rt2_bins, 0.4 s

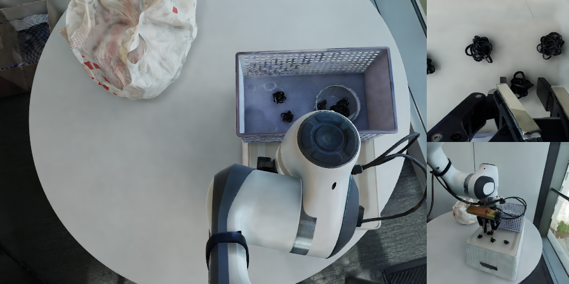R 529 -113 172, 0 0 -100, 12 99 0, 40. Camera 447 -10 933, 19 6 -98, -2 -100 -7

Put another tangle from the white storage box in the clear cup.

0 128 128 128 128 128 129 139
